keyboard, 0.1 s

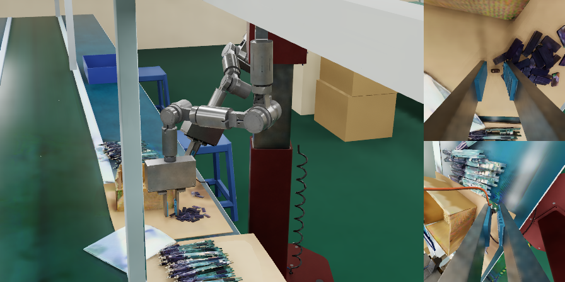R -83 783 1956, -44 87 -21, 71 48 51, 8. L -122 821 1634, 0 100 1, 96 0 29, 23. Base. Camera 845, 0 34 94, 100 0 0

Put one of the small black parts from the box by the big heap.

R> x6 L> r6 x1
